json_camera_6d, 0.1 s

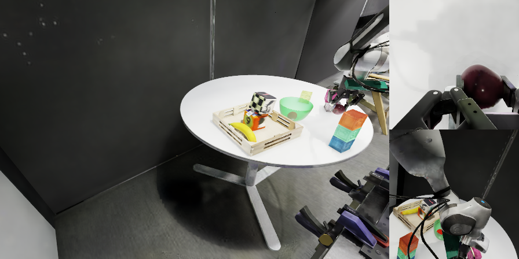R 695 -98 907, 4 80 60, -96 -13 23, 50. Camera 525, -4 -82 -57
{"arm": {"position": [0.695, -0.098, 0.907], "rotation": [-0.263, 0.586, -0.766, -0.964, -0.129, 0.233], "gripper": 0.050}}

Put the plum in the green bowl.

{"arm": {"position": [0.651, -0.146, 0.873], "rotation": [-0.261, 0.627, -0.734, -0.964, -0.124, 0.237], "gripper": 0.009}}
